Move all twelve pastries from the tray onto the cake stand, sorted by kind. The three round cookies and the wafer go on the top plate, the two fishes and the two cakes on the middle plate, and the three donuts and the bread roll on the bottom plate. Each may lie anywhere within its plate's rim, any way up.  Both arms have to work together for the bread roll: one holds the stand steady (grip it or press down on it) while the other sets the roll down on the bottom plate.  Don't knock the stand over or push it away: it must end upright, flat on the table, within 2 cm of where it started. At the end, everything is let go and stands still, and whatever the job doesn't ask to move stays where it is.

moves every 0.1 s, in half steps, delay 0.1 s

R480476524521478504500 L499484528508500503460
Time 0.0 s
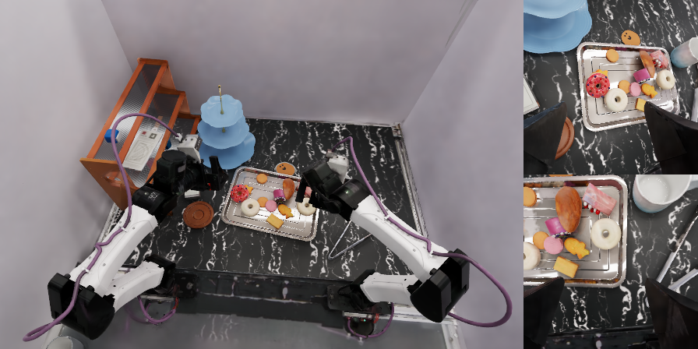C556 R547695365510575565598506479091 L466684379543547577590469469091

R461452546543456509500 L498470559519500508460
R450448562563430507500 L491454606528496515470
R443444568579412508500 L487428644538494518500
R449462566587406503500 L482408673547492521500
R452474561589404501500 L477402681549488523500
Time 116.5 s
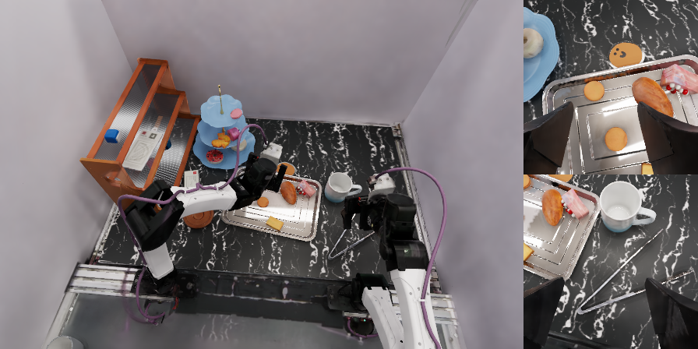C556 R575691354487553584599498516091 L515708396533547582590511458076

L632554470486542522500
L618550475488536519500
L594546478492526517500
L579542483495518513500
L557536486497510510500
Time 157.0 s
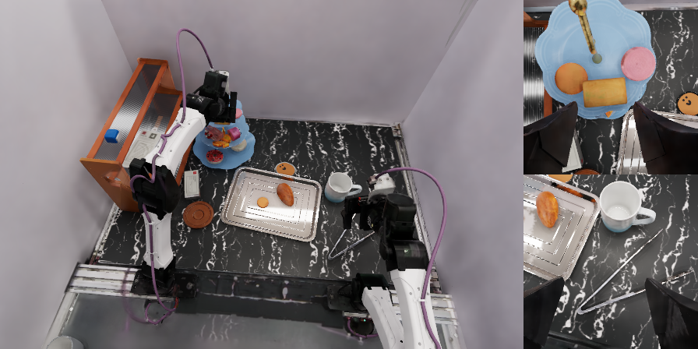C556 R575691354487553584599498516091 L466678432504566575600504492066

L563466379531508487500
L584514384531516487500
L595538395529522487500
L603550406531530485500
L607548412532534482500
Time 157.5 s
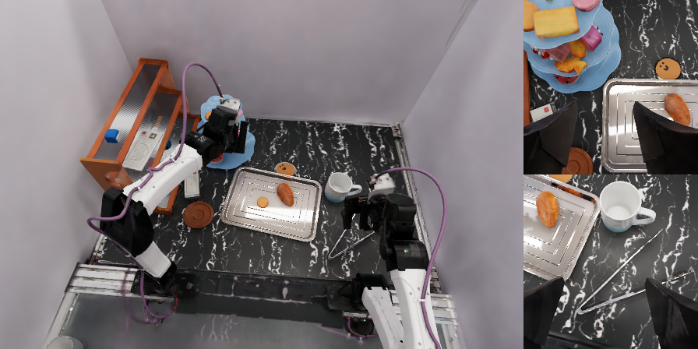C556 R575691354487553584599498516091 L480684408516559579598502478066

L602550419534538482500
L599550425532542482500
L582566439525538487500
L575580446517536492500
L561574453512528495500
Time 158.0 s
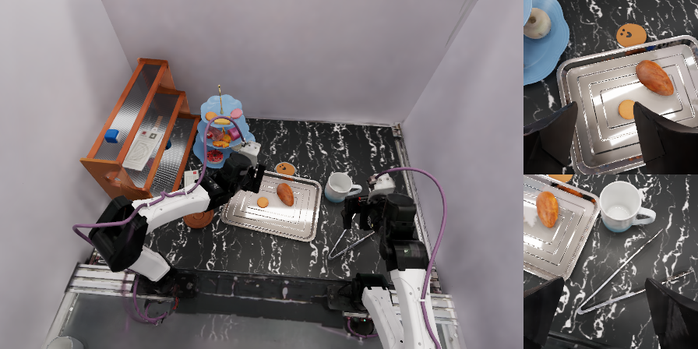C556 R575691354487553584599498516091 L496704390537552577589502455066

L552576456506522497500
L534564462502516502500
L522552465498510502500
L514528476500506502500
L508514485
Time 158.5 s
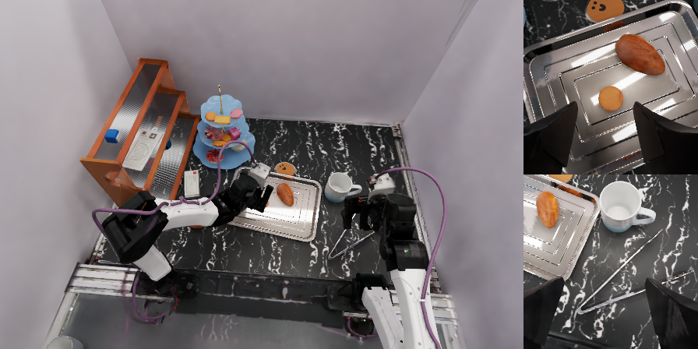C556 R575691354487553584599498516091 L502719382545553572583504445066

L503506492
L501504494
L499506492
L499508492
L499506494
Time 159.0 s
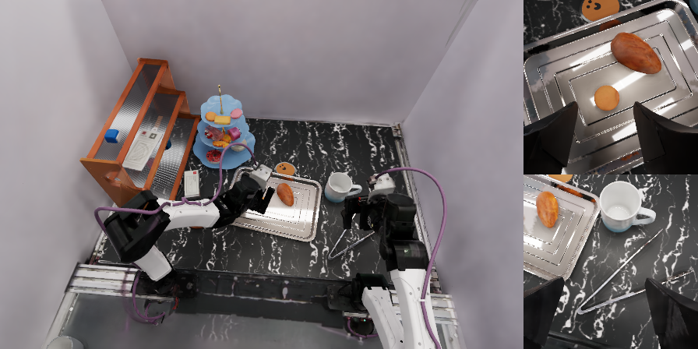C556 R575691354487553584599498516091 L504720381546553571583504444066

L498504496
hold
hold
hold
hold
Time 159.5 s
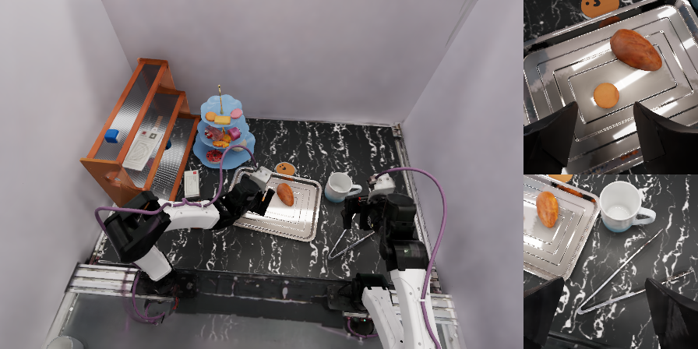C556 R575691354487553584599498516091 L503720381545553572583505444066

hold
L513506513505502493500
L525514525509502487500
L523540530507500489500
L519558528503500494500
L512554521502502496500
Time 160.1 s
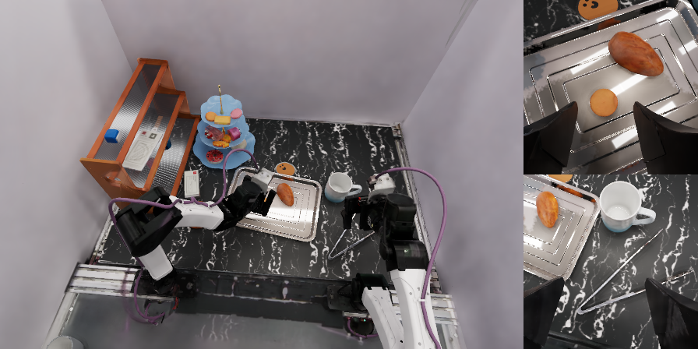C556 R575691354487553584599498516091 L506727383546551573583504444066

L508546519502500498500
L504530516502500498500
L503522514500502498500
L499518512
L497518508498502500500
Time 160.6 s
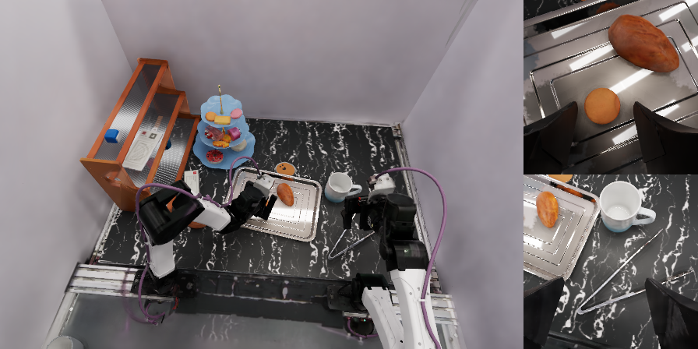C556 R575691354487553584599498516091 L506735384545552572583504445066

L499514506
L500508502
L500504504498504500495
L500502504498504500495
L500502504498504500490
